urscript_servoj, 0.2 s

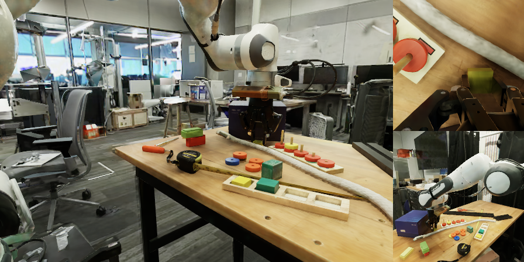R joints 22 45 -13 -77 11 122 -11, 720 170 17, 0 0 -100, -32 95 0, 29. Camera 58 -288 220, 64 74 -21, 75 -66 -1
servoj([0.3918, 0.7927, -0.2253, -1.3405, 0.1958, 2.1211, -0.1956])
rq_move(164)

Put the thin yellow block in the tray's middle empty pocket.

servoj([0.3930, 0.7821, -0.2294, -1.3292, 0.1898, 2.0974, -0.1885])
rq_move(255)
